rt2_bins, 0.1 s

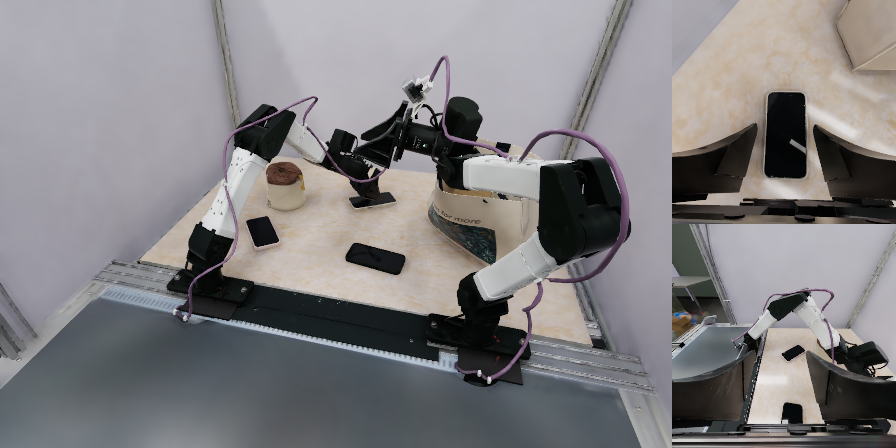R 179 -19 347, 0 99 17, 100 0 -1, 78. L 501 -5 49, 44 -75 -49, -86 -51 1, 86. Camera -570 -147 668, 79 20 -57, 24 -97 0

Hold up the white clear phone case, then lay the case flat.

0 128 127 126 127 129 127 27 128 128 128 128 128 128 0
